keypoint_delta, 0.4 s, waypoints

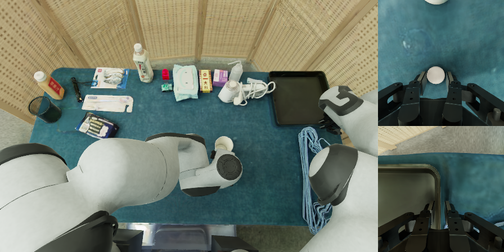R 618 855 335, 0 99 11, 3 11 -99, 17. L 111 863 89, 0 100 0, 96 0 -29, 32. Camera 882, 1 94 35, 100 -1 0

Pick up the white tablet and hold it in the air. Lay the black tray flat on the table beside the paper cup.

R517492499502502486501498520 L497469501470499508531499490
